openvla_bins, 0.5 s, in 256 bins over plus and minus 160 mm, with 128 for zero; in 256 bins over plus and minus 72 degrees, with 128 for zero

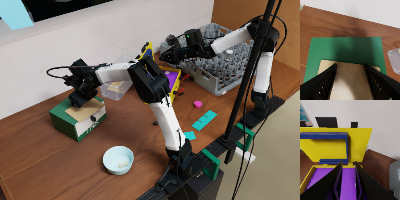R 63 -214 1293, -88 8 46, 31 -63 71, 25. L -312 4 1140, -49 40 77, 55 -54 63, 59. Camera 881, 0 -75 -66

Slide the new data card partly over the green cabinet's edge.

109 163 87 118 118 122 67 135 106 93 130 125 130 157
